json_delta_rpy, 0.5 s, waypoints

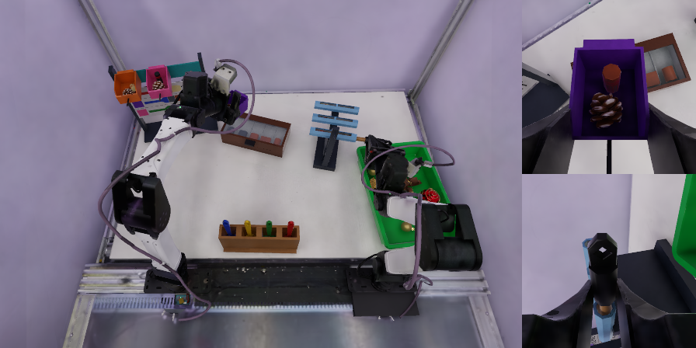R 403 -310 165, 96 -20 -21, -20 3 -98, 22. L 489 148 243, 73 -46 -51, -55 -83 -3, 66. Camera -157 29 973, 48 2 -88, 0 -100 -3

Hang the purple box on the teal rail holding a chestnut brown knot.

{"right": {"position": {"x": 0.2, "y": 0.0, "z": -0.1}, "rotation": {"roll": 0.0, "pitch": 0.1, "yaw": 0.0}, "grip": 0.00}, "left": {"position": {"x": 8.6, "y": 79.4, "z": 54.9}, "rotation": {"roll": -3.1, "pitch": -4.8, "yaw": 27.4}, "grip": 0.29}}
